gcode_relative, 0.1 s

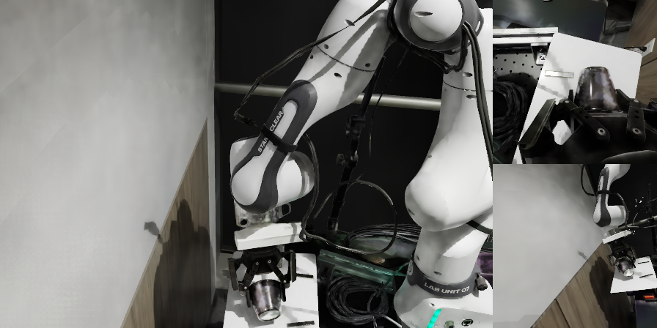R 348 44 94, -15 46 -88, 96 29 -2, 71. Camera 311 770 976, 9 -80 -59, -99 -11 0

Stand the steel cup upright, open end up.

G91 G1 X-3.5 Y-4.2 Z8.5 A-4.4 B-0.8 C-1.8 S30.5
